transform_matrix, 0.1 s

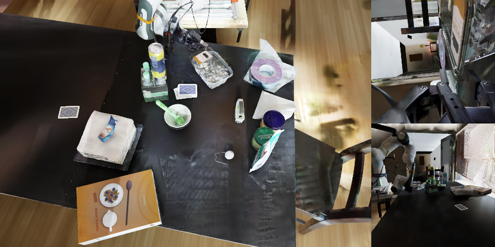R 312 55 77, 50 86 -7, -9 -3 -100, 30. Camera 1186 -33 950, -46 0 -89, -1 100 0
matrix: 0.863 -0.087 0.497 0.312 -0.501 -0.032 0.865 0.055 -0.059 -0.996 -0.071 0.077; gripper: 0.030

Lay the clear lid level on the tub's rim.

matrix: 0.863 -0.093 0.497 0.310 -0.501 -0.031 0.865 0.054 -0.065 -0.995 -0.073 0.078
